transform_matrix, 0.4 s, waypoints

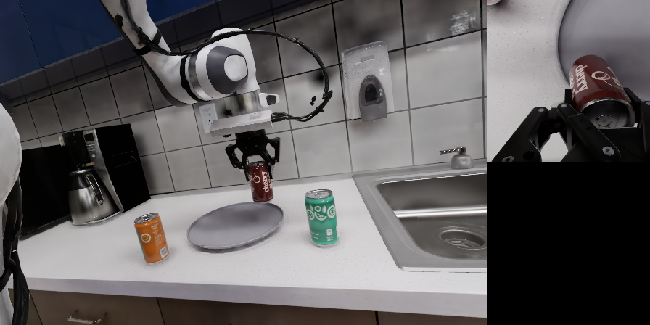R 541 -94 125, 16 2 -99, -6 100 1, 58. Camera -41 -276 275, 92 35 -17, 31 -93 -19
matrix: -0.985 -0.057 0.164 0.541 -0.054 0.998 0.021 -0.094 -0.165 0.012 -0.986 0.125; gripper: 0.058

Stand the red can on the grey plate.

matrix: -0.984 -0.031 0.174 0.515 -0.031 1.000 0.001 -0.012 -0.174 -0.004 -0.985 0.121; gripper: 0.019
